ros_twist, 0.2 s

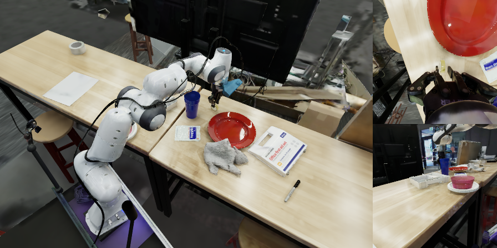R 728 14 53, -2 0 -100, -99 -13 2, 35. Camera -23 -547 959, 44 47 -76, 73 -68 0

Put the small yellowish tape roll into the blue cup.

twist: {linear: {x: -0.002, y: 0.000, z: -0.005}, angular: {x: 0.00, y: 0.00, z: 0.00}}
gripper: {position: 0.036}
